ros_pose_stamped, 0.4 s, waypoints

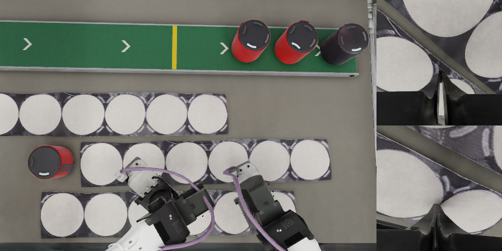R 167 -215 16, 14 5 -99, 45 -89 2, 0. L 207 14 41, 28 19 -94, 70 -71 6, 5. Camera 303 -12 878, 10 -3 -99, 1 -100 3
right_pose: {position: {x: 0.1665, y: -0.2153, z: 0.0164}, orientation: {x: -0.970, y: -0.229, z: -0.076, w: 0.008}}
right_gripper: {position: 0.0000}
left_pose: {position: {x: 0.2071, y: 0.0138, z: 0.0409}, orientation: {x: -0.909, y: -0.379, z: -0.168, w: 0.036}}
left_gripper: {position: 0.0047}

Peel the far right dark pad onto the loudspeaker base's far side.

right_pose: {position: {x: 0.1655, y: -0.2125, z: 0.0084}, orientation: {x: -0.970, y: -0.230, z: -0.077, w: 0.015}}
left_pose: {position: {x: 0.2292, y: 0.0662, z: 0.1041}, orientation: {x: -0.876, y: -0.452, z: -0.164, w: 0.039}}
left_gripper: {position: 0.0000}
